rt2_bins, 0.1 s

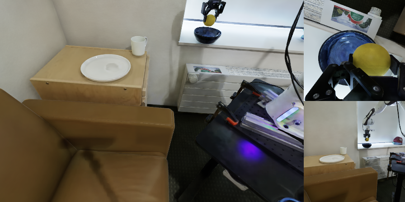R 586 -323 392, -2 -3 -100, 45 89 -3, 69. Camera 90 630 662, 50 -51 -70, -67 -74 6

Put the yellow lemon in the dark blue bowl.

0 130 117 126 129 128 124 172
